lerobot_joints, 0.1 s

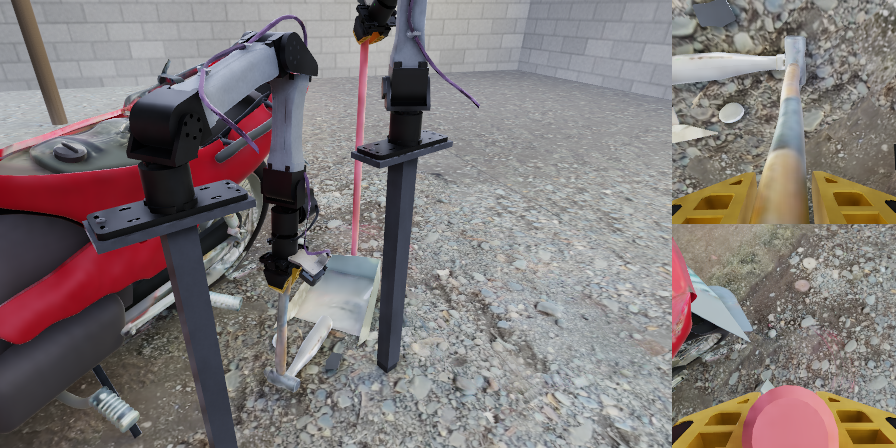R joints -39 90 68 -26 -20 -20, 365 -449 779, 70 -13 -70, -19 -98 -1, 23. L joints -63 166 64 7 -1 94, 126 -7 298, -2 8 -100, -40 92 8, 23. Camera -531 367 853, 69 -55 -47, -62 -78 0
{"right_j1.pos": -38.5, "right_j2.pos": 89.8, "right_j3.pos": 67.9, "right_j4.pos": -26.2, "right_j5.pos": -20.0, "right_j6.pos": -19.5, "right_grip.pos": 25, "left_j1.pos": -63.2, "left_j2.pos": 165.6, "left_j3.pos": 64.3, "left_j4.pos": 7.0, "left_j5.pos": -1.1, "left_j6.pos": 93.6, "left_grip.pos": 25}

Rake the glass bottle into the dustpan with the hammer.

{"right_j1.pos": -39.3, "right_j2.pos": 94.4, "right_j3.pos": 72.3, "right_j4.pos": -27.6, "right_j5.pos": -20.7, "right_j6.pos": -19.7, "right_grip.pos": 0, "left_j1.pos": -63.5, "left_j2.pos": 166.2, "left_j3.pos": 60.1, "left_j4.pos": 14.4, "left_j5.pos": -0.8, "left_j6.pos": 91.9, "left_grip.pos": 0}
